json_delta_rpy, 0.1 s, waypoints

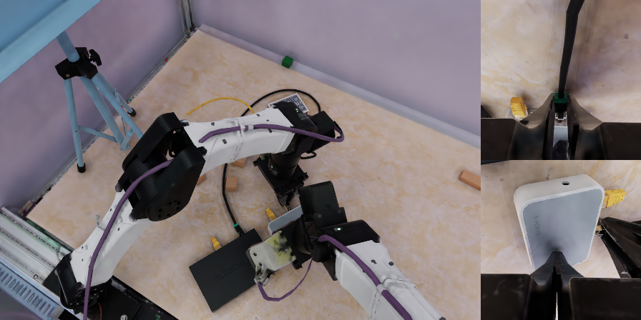R 332 -2 36, 15 35 -92, 46 80 38, 0. L 380 67 16, -3 4 -100, 86 -51 -4, 12. Camera 65 -2 762, 41 24 -88, 50 -86 0

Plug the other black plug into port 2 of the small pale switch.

{"right": {"position": {"x": -7.0, "y": -4.1, "z": -10.0}, "rotation": {"roll": -1.0, "pitch": 2.4, "yaw": 0.0}}, "left": {"position": {"x": -2.4, "y": -2.3, "z": 1.7}, "rotation": {"roll": -0.4, "pitch": 0.0, "yaw": 0.8}, "grip": 0.00}}
